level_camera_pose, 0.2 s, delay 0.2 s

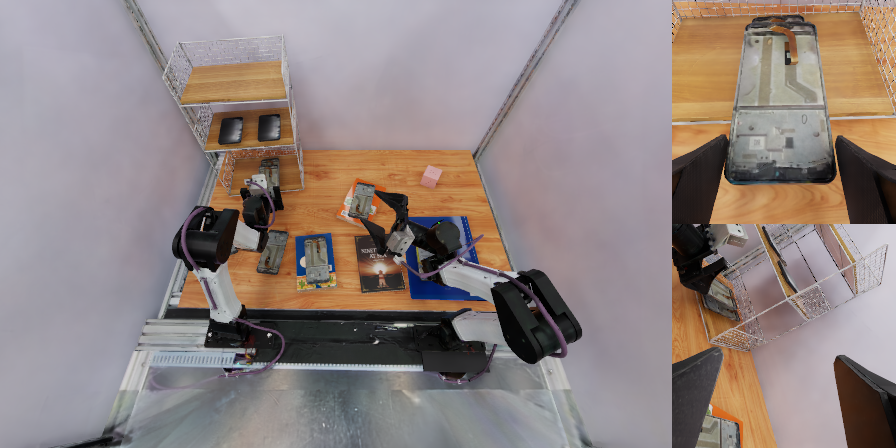R 89 599 402, -92 -21 34, 34 -84 42, 84. L -265 782 594, -8 15 98, 100 2 8, 76. Camera 864, -1 86 51, 100 1 0
R522650351408479534534416542084 L434696398492515598600502508076

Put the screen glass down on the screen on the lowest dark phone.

L433690401491507599600500509061
